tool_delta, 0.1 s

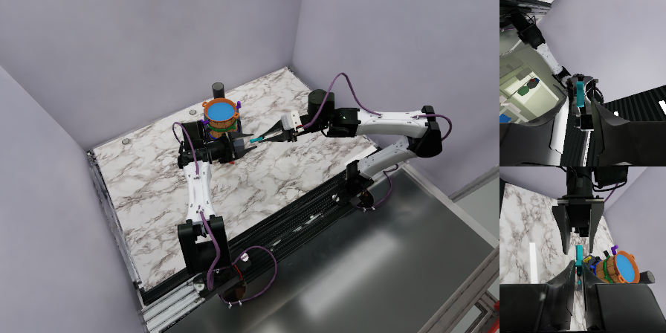R 41 628 504, -96 14 -24, -28 -54 79, 9. L 0 642 498, 81 32 50, -28 -54 80, 34. Camera 940, 0 85 53, 100 0 0

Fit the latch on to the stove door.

R500500500500500500491 L501500500499500500501
